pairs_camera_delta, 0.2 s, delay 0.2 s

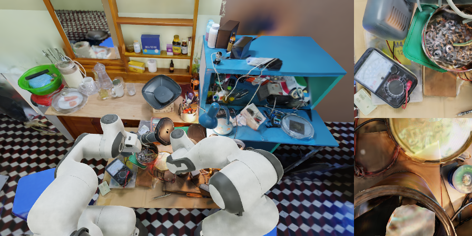R 35 258 1069, 12 64 76, 15 -76 63, 27. L -286 185 930, -3 65 76, 100 4 0, 78. Camera 1149, 2 -63 -78

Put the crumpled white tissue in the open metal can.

R: position x=-2 y=+0 z=-2 rotation rx=+0.2 ry=-0.2 rz=-0.1 grip=-2
